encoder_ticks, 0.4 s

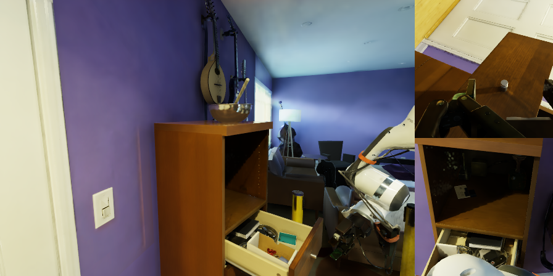R joints -17 -11 -34 -165 51 110 -76, 280 -34 170, 35 81 -47, -2 51 86, 80. Camera 129 704 642, 70 -70 -12, -71 -70 -2
1856,1918,1663,166,2627,3305,1187,80

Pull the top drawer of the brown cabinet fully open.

1823,1839,1657,169,2563,3292,1261,87
